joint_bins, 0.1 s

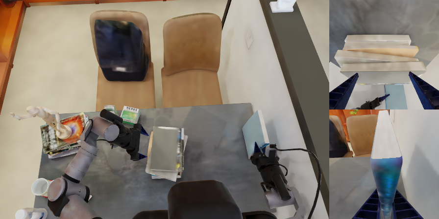R joints 29 -43 -8 -119 -28 14 -74, 367 -414 150, 93 -1 -37, 0 -100 1, 18. L joints -45 51 -28 -90 89 84 -28, 387 129 163, -5 -49 -87, 100 -10 0, 103. Camera 80 57 1268, 41 -2 -91, -6 -100 0

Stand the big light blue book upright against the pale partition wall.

128 128 128 128 128 128 128 0 128 128 128 128 128 128 128 255
